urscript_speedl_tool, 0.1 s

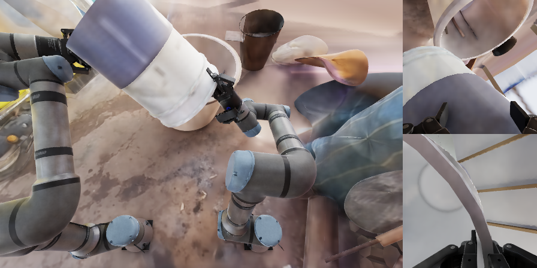R 12 402 531, -61 -74 29, 73 -67 -14, 8. L -370 364 601, 83 36 42, -21 -49 84, 88. Camera 1058, -2 83 56, 100 2 0

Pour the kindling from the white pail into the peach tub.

speedl(in_tool([0.133, -0.123, -0.118, 0.02, 0.09, 0.08]), a=5) # right
rq_move(255) # right
speedl(in_tool([0.100, -0.220, -0.072, 0.19, 0.03, -0.19]), a=5) # left
rq_move(0) # left
